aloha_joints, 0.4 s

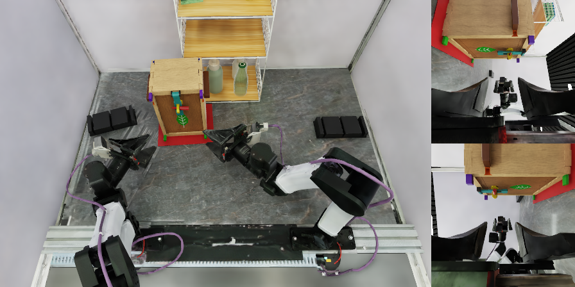R joints 49 95 30 64 7 89, 276 50 184, 73 68 0, 1 -1 -100, 69. L joints 22 44 3 40 47 -88, 261 248 180, 91 -43 0, 0 0 100, 69. Camera -189 12 955, 50 2 -87, 0 -100 -3
[0.384, 0.770, 0.053, 0.690, 0.829, -1.531, 0.83, 0.855, 1.658, 0.524, 1.113, 0.126, 1.545, 0.83]

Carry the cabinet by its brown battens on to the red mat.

done
